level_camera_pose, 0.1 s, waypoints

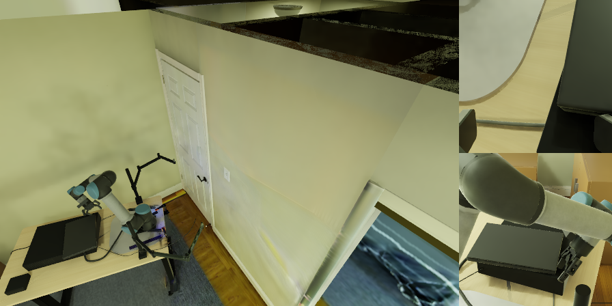R -1209 1672 1215, 59 76 -26, -71 34 -61, 85. Camera 1686, 0 63 78, 100 0 0
R198918554559576474429534439085

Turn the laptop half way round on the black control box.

R203917550558576472427534441085
